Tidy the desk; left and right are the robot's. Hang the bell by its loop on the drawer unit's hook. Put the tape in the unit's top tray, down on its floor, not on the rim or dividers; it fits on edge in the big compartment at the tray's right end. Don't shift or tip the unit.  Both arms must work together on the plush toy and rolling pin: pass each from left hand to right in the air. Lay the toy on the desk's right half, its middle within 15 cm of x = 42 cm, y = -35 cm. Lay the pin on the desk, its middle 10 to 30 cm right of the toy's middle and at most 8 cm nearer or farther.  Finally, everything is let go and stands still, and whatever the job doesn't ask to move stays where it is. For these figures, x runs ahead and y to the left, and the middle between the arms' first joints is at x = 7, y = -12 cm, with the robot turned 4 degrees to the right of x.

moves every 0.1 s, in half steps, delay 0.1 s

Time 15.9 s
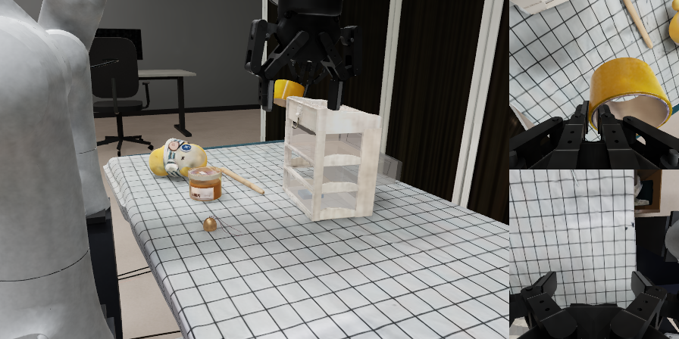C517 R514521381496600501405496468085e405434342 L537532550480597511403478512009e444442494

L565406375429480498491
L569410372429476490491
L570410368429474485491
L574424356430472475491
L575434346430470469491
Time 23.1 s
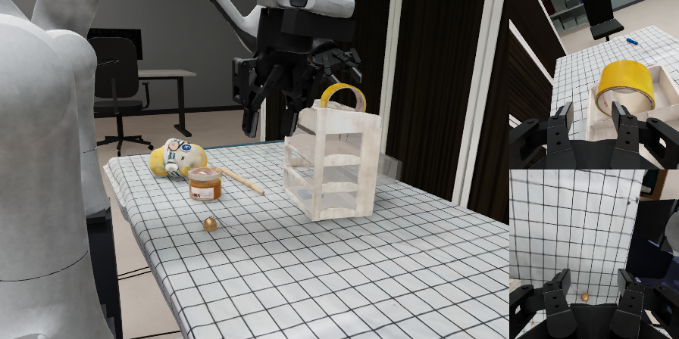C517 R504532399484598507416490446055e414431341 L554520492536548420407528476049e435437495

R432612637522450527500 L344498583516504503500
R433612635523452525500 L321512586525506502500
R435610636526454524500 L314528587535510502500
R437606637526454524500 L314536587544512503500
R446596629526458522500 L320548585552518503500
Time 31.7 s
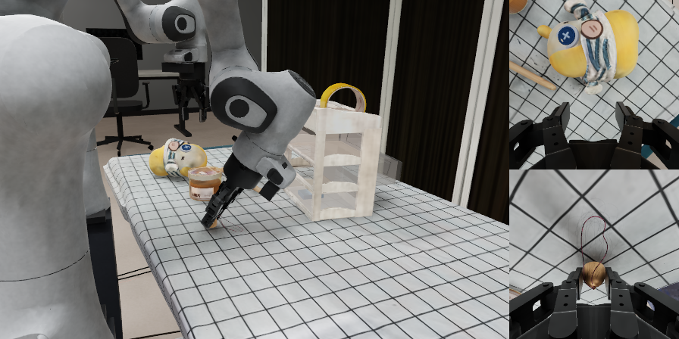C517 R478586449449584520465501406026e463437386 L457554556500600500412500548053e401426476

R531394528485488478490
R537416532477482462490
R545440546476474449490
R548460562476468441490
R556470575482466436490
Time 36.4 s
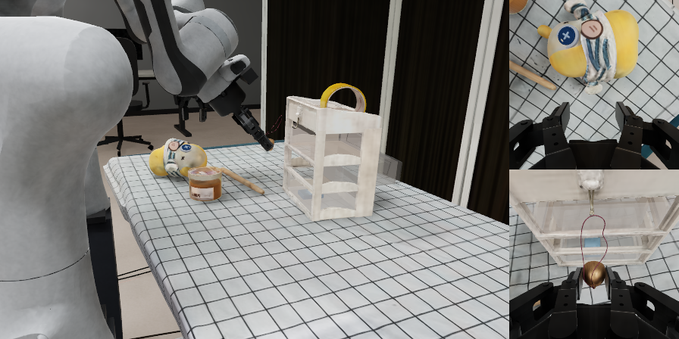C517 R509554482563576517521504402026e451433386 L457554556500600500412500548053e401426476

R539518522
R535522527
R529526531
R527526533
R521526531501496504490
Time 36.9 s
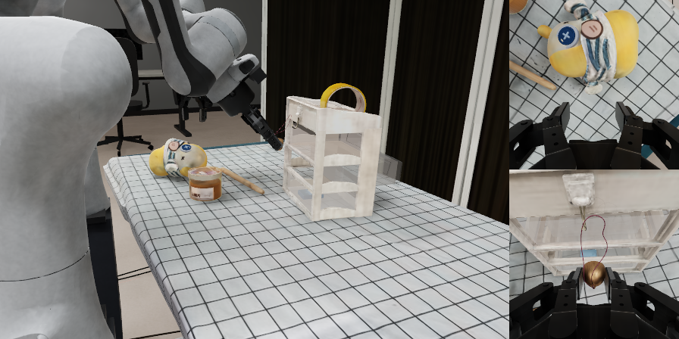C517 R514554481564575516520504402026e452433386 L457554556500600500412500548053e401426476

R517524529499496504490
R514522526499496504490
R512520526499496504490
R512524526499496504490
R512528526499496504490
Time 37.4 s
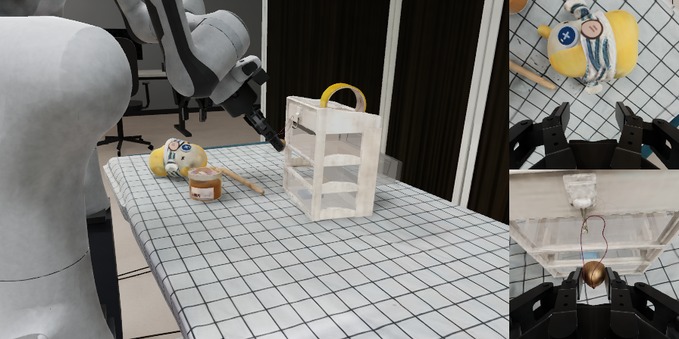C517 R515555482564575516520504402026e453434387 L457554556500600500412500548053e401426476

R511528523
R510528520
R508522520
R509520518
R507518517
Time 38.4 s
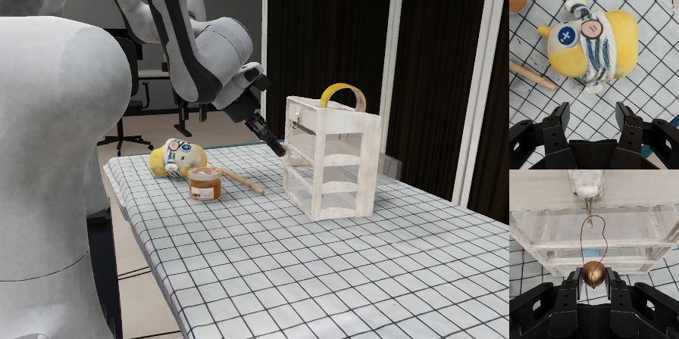C517 R516558483563576516521503402026e454436390 L457554556500600500412500548053e401426476

R507520517
R505520517
R505520517
R505520517
R505518515
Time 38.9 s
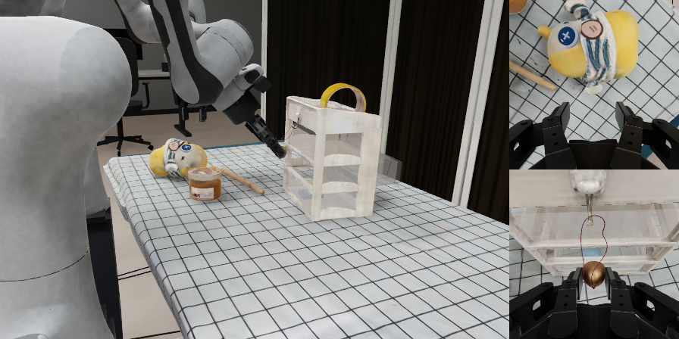C517 R516559484563576516521502402026e454436391 L457554556500600500412500548053e401426476

R505518515
R505516515
R505516515
R504516514
R504514512
R505510510
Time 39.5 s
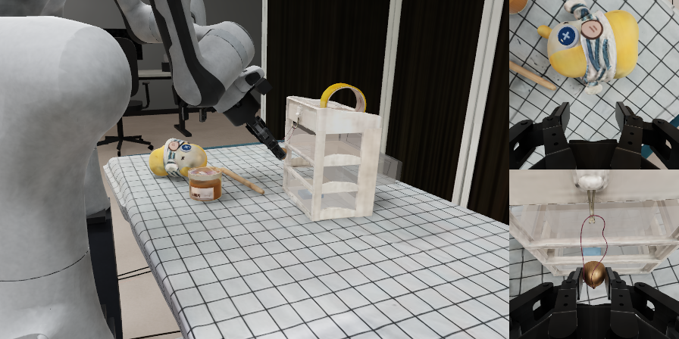C517 R516561484563576516521503402026e455437392 L457554556500600500412500548053e401426476

R504504508
hold
hold
hold
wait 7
R498500499500498500529 L500520500
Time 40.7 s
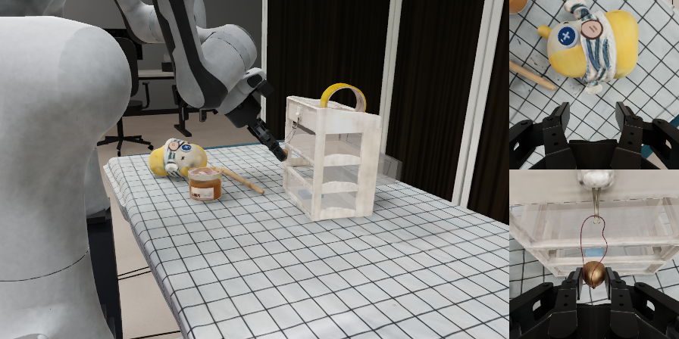C517 R517561486562576516521504402026e455438393 L457554556500600500412500548053e401426476

R498500499500498500529 L499538502
R498500499500498500529 L501568503
R499500496500500500519 L504594508500502500500
R499500496500500500507 L506604508
R501500496 L507604511
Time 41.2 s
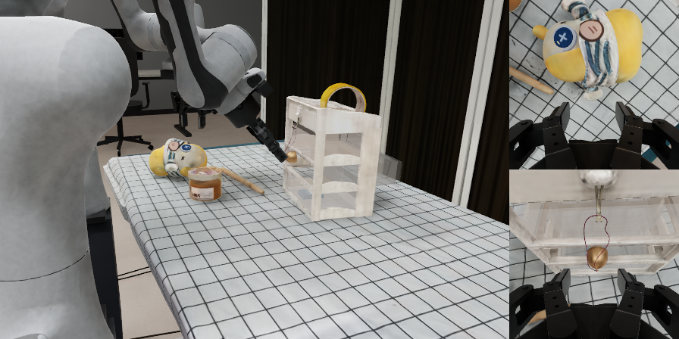C517 R517562486562577517522504402054e455438393 L456561555501600501412500548053e403426479

R481494489500500500505 L506596513
R460488482500500500505 L508588513
R460472444501502503505 L508570513
R463452406502504507500 L508558513
R485436374505512523500 L508538513
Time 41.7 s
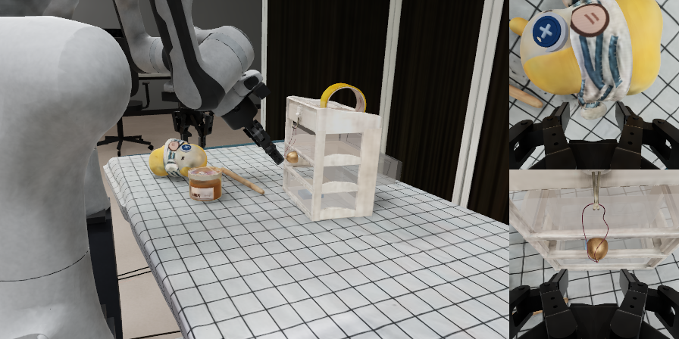C517 R514562484561577517522504403060e455437391 L456575555500600500413500549053e411428490

R502426355507520541500 L509526512
R516426353506524549500 L508518513
R519428361508526549500 L510514514
R508440374509528548500 L510514514
R495450388509528548500 L510514514
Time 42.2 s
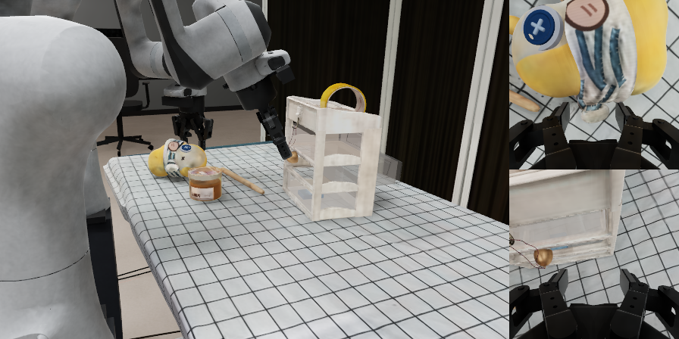C517 R518553462542590512506510401060e451429373 L456577555500600500413499549053e413429492

R493450375510538556500 L511514512
R496444354508548567500 L509512510
R501434339512558574500 L506508506
R503424336516564576500 L503504503
R507418341521566573500
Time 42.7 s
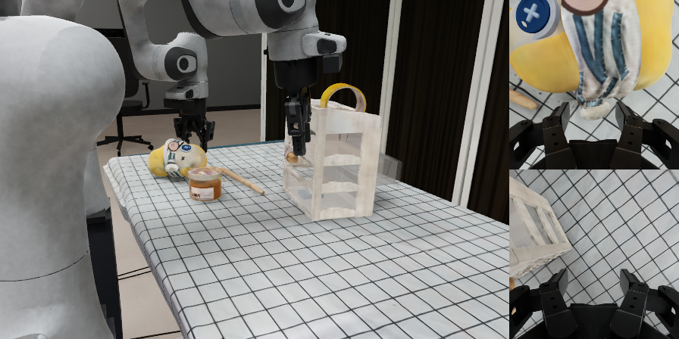C517 R524544436509599509469511405060e447426356 L457579556499600500413499550053e415430495

R510416351526566571500 L501496498
R512422371528560565500 L501494496
R511426389528554559500 L501494496
R508436418528542548500 L499494496
R504444442527532539500 L499496497
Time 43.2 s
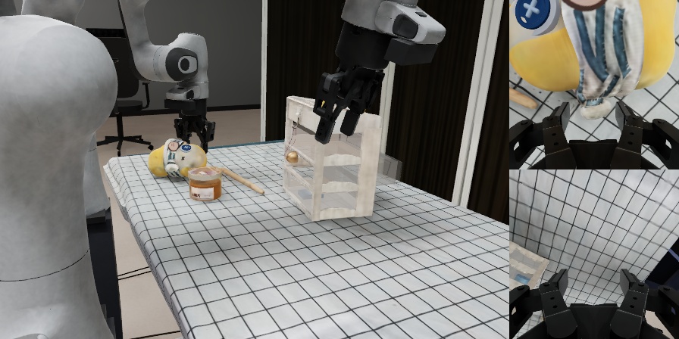C517 R532532404478595523428501430060e444427342 L457580557500600500413500549053e415430495

R495456471524520529500 L499496497
R493466489519512524500 L499494497
R488476509516504516500 L499496497
R486482521513498511500 L499496497
R484488526511496510500 L499496497
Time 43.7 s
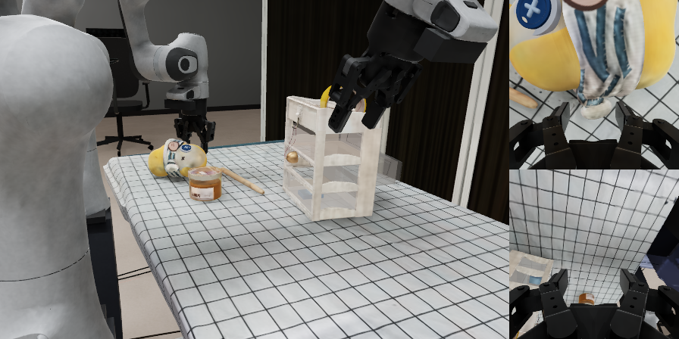C517 R534527393471589535418496442060e444427340 L457580557500600500413500549053e415430495

R484488526512496508500 L497496497
R484488526512496508500 L497498497
R485490524510496508500 L498498495
R489492519508494507500 L496500494
R495494515505496504500 L496500494
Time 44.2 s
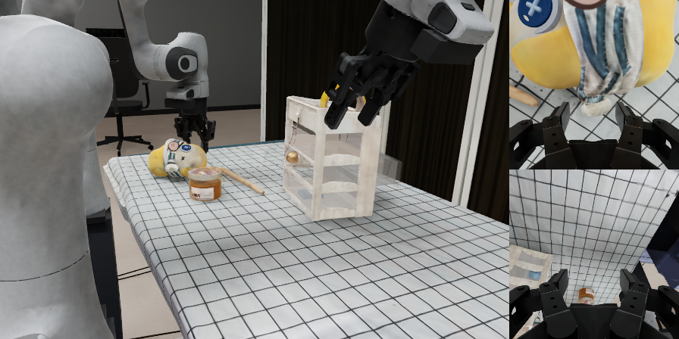C517 R532526395469587538419496442060e444427340 L458579557500600501413500549053e415430495

R499498510 L498500495
R500500506
hold
hold
hold
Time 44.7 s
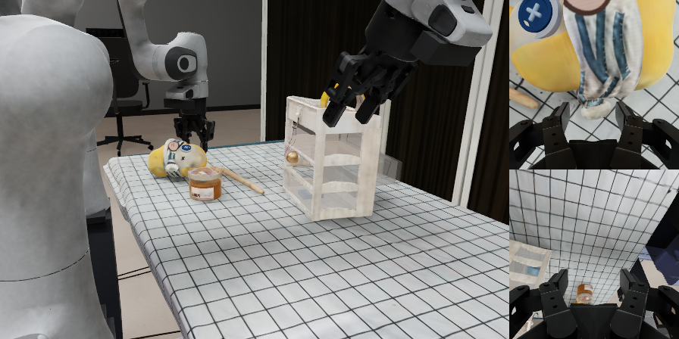C517 R532526396467586538420496441060e445427341 L457579556500600500413500549053e414430494

L500500500500500500460
L500500500500500500460
L500500500500500500460
L500500500500500500463
L500502500500500500473
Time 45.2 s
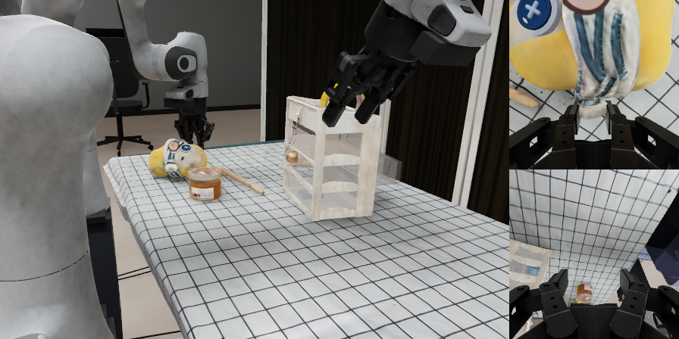C517 R532526397467586538420496440060e445427341 L457579556500600500413500549027e414430494

L500502500500500500474
L500502500500500500475
L500502500500500500475
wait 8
L500480500
L500456500
L503408492
L506364483
L524346445500498500490
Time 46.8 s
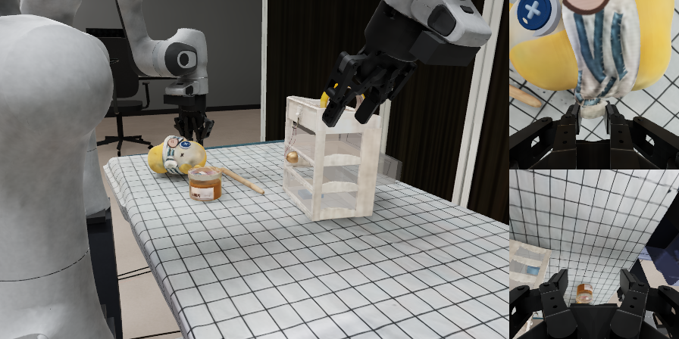C517 R532526397467586538420496440060e445427341 L457575556500600499413500549025e411429490

L540346410501496503490
L555376369502494505490
L560410341502492505490
L559436328502492507490
L556450329502490507490
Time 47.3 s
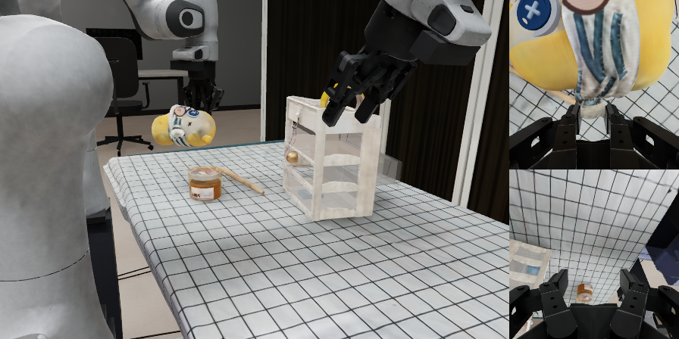C517 R532525397467586538420496440060e445427341 L467552536498600498413499549025e396426468

L554454335500486511490
L555456339500482513490
L557460340498476516490
L562462342499472521490
L568468342498466523490
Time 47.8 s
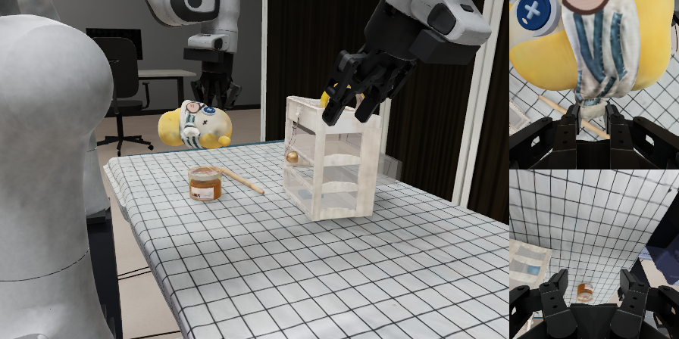C517 R532525397467586539420496441060e445427341 L477546502491599495409493541025e388428458

L575474340498460525490
L581490338496450524490
L583504336496442522490
L585514337497436514490
L585520337498432506490
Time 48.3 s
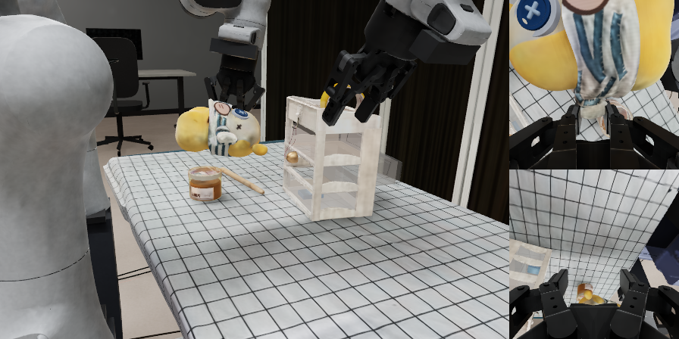C517 R532525397467586539420496441060e445427341 L488543470482598491402483514025e393428458

L581520348498434493490
L577518360500436483490
L567512383500444477490
L556506401500450475490
L541504432500462477490
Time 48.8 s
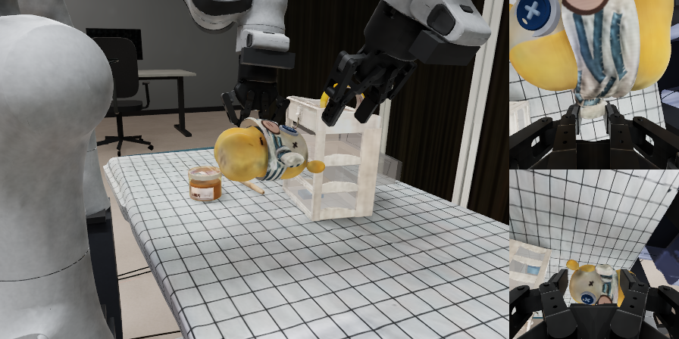C517 R532525397467586539420496441060e445427341 L500546442494599484403491476025e399427459

L529502453500470481490
L519502477500480489490
L513498492500486494490
L511496498501492496490
L510494497501494496490
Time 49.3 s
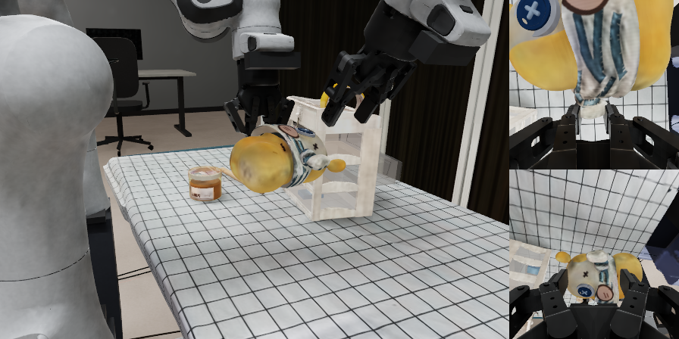C517 R532525397467586539420496441060e445427341 L504548435505599484407498464025e399427458

L510494497501494496490
L510494497501494496490
L507496498
L503496497
hold
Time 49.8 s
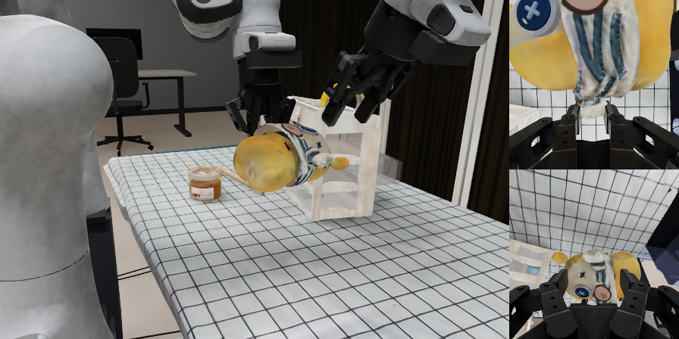C517 R532525397467586539420496441060e445427341 L505547434506598484408500461025e399427458

hold
hold
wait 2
R495518507498498499500
R490536516498494499500
R483554524496494499500
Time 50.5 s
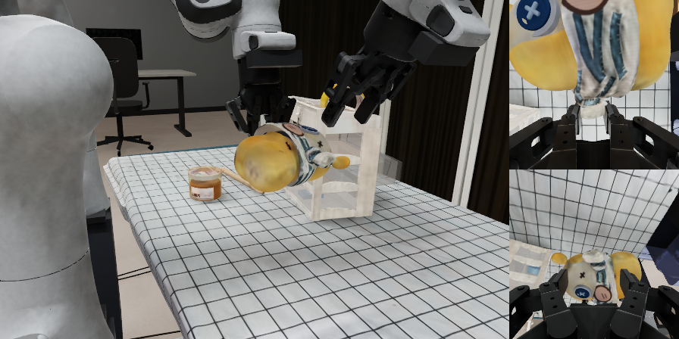C517 R532526397467586539420496441060e445427341 L505547434507598484408500461025e398427458

R481562525497494501500
R484554520497494501500
R490548518
R497542514
R501538515
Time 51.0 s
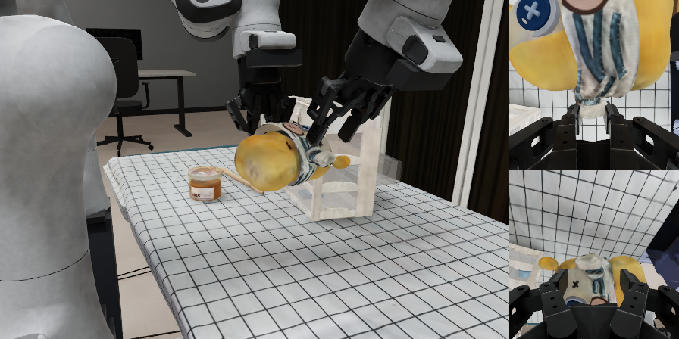C517 R527534400467587536421495439060e446427341 L505547434507598484408501461025e398427457

R503536516
R505534517
R505534517
R507534517
R507534517
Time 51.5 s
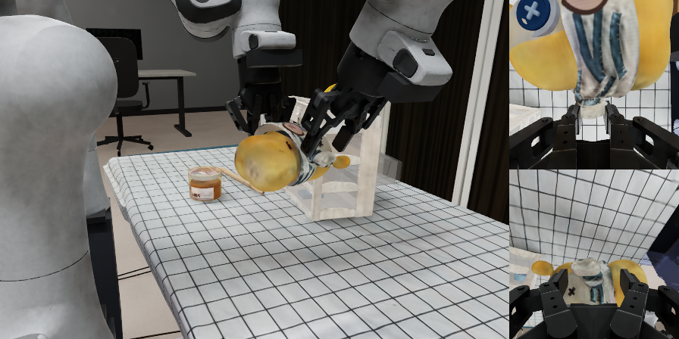C517 R526538401467587536421495439060e446427342 L505547434507598484408501461025e398427457

R507530517
R508524513
R511520512
R511516512
R511514510
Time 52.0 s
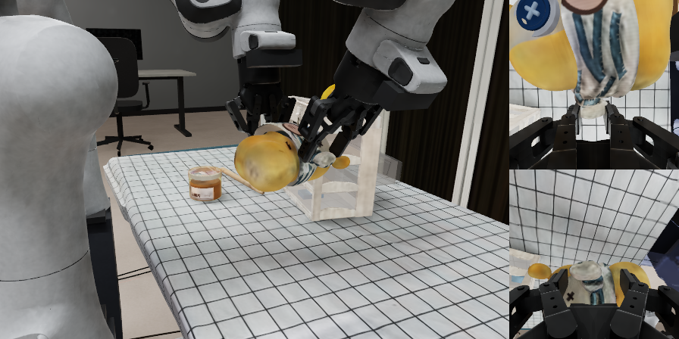C517 R525540402467587535421495439060e447427343 L505547434507599484408500461025e398427457

R511514510
R512516508
R512514502
R511508498
R510500495
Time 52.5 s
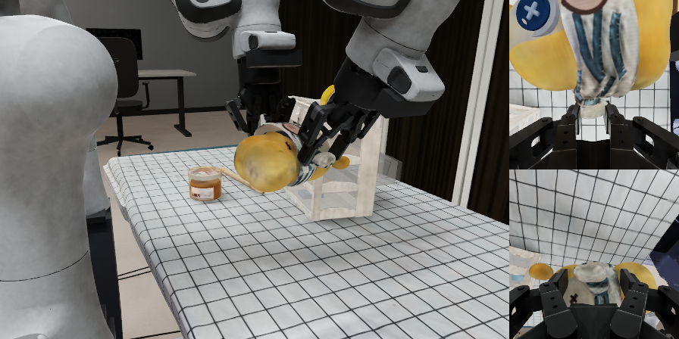C517 R525542404466587536422495438060e448427346 L505547434507599484408500461025e398427457

R506494496
R501492498
R496492499
R494492500
R491494501
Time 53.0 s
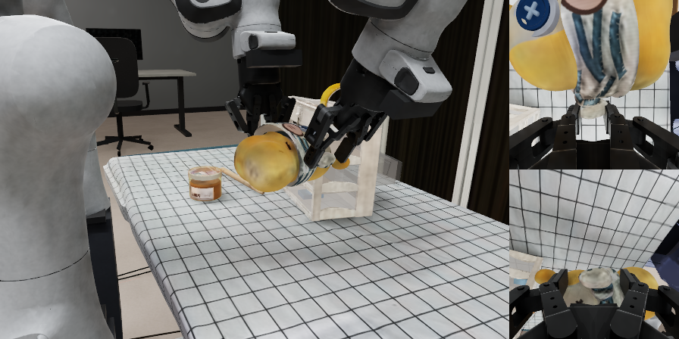C517 R527542404466587536421495438060e450427348 L505547434507599484408500461025e398427457

R494494500
R496496501
R496496501
R497496501
R497496501
R497496501
R497496501
R497496501
R497496501
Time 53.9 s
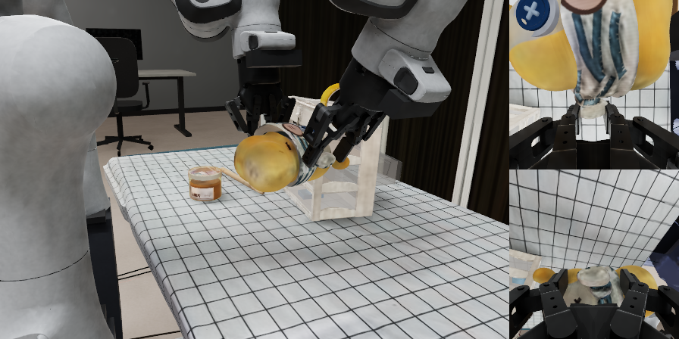C517 R527542404466587536422495438060e450427348 L505547434507599484408500461025e398427457

hold
hold
hold
R496502499500500500460
R496504499500500500460
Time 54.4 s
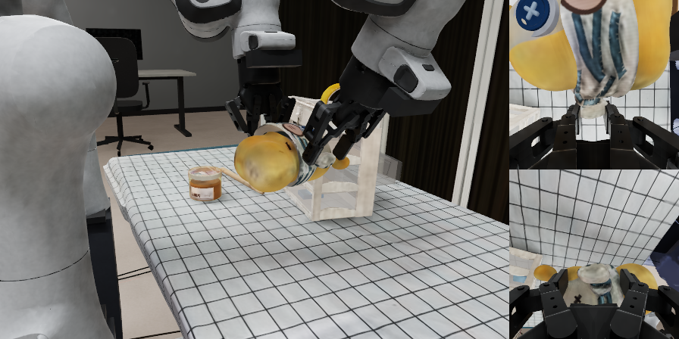C517 R527541404466587536422495438059e449427347 L505547434507599484408500461025e398427457

R496504499500500500460
R496504499500500500460
R496504499500500500467
R496504499500500500469
R496504499500500500469
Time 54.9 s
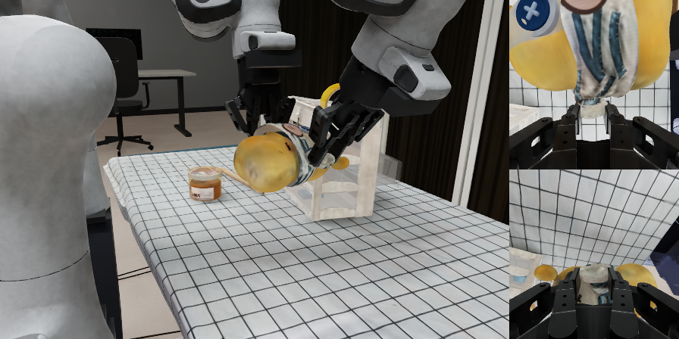C517 R527541404466587536422495438030e449427347 L505547434507599485408500461025e398427457

R496502499500500500470
R498502499
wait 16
L503500499498500499529
L503500499498500499529
L503500499500500500529
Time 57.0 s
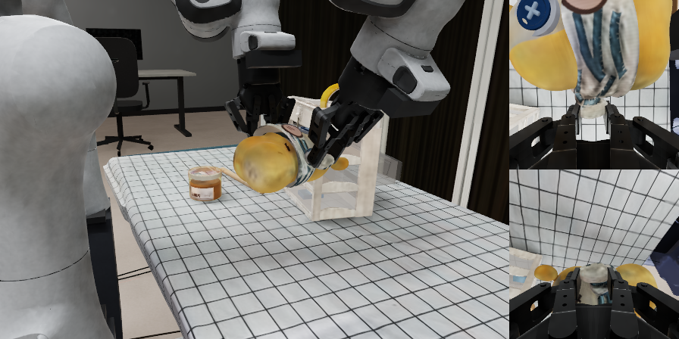C517 R526542404466587536422495438029e449427347 L505547434507599485408500461028e398427457

L501500498500500500522
L496502499499502502509
R508494501 L490506499
R508494501 L490506499
R508494501 L490506499
R508494501 L490506499
R508494501 L490506499
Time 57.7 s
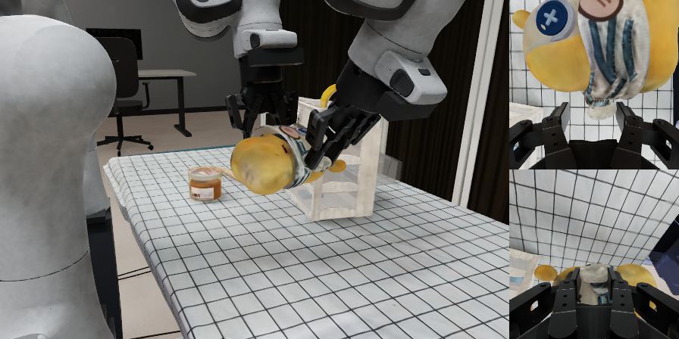C517 R525542403465587536422495438029e449427347 L506546434508598485408502460053e398427457

R508496501 L492506499
R506496500 L496504499
R506498500 L490488509
L484470520
L473438548
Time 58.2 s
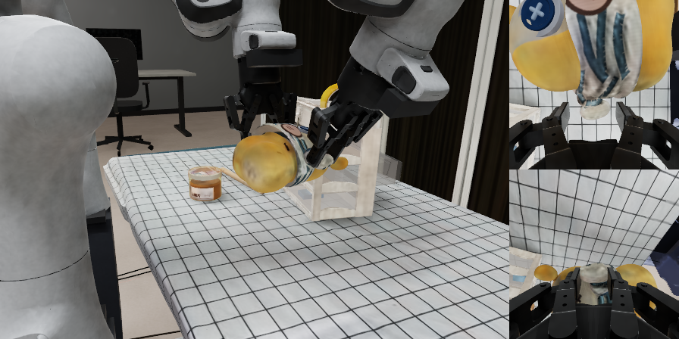C517 R526542404466587537422496438029e449427347 L505547435506599484408500461053e397428457

L463406570
L459422604501496496492
L456452631504494495492
R504520489501500503490 L456500650506494496492
R507538481505500504490 L455540662507492498500
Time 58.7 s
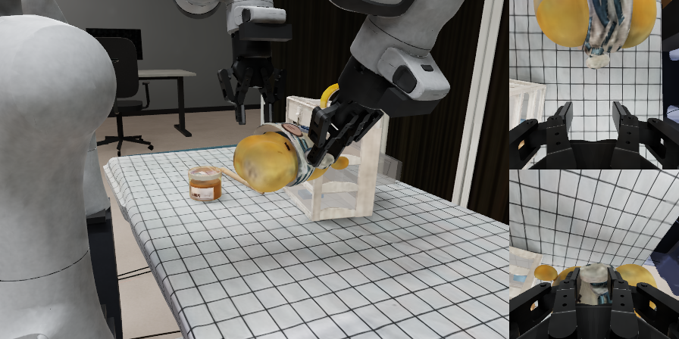C517 R526541404466587537422496438029e449427347 L500536451505599484408498461046e387429456

R514576460514500507490 L459560670508492501500
R521610448521502512490 L468564675510492501500
R524640437523502514490 L473564673510494501500
R526658431520500516490 L478564670510494501500
R525652447511498512490 L483568668509494503500
